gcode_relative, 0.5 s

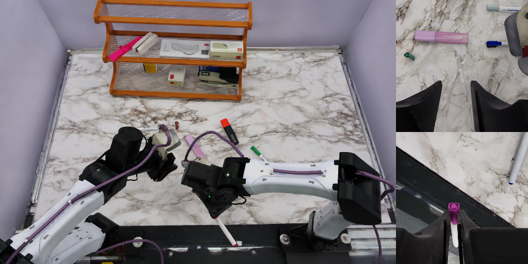R 71 -6 86, 8 22 -97, 59 -80 -13, 11. L 205 115 141, 45 -72 -53, -85 -53 2, 39. Camera -159 46 962, 49 -1 -87, -2 -100 0

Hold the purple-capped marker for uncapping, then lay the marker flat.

T1 G91 G1 X35.8 Y-2.8 Z18.8 A9.7 B-0.5 C-18.7 S0.0
T2 G91 G1 X-29.3 Y-23.0 Z3.5 A-1.8 B0.4 C4.8 S40.3
